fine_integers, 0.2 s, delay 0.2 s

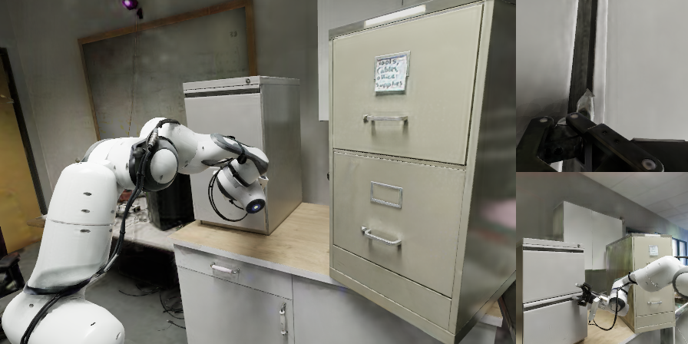R 789 199 374, 63 69 34, -43 -5 90, 89. Camera -171 -562 602, 80 54 -24, 55 -83 -6
78942,19853,37413,3206,14126,17997,8860

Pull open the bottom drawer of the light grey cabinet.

77038,19786,38505,2996,14062,17928,8822
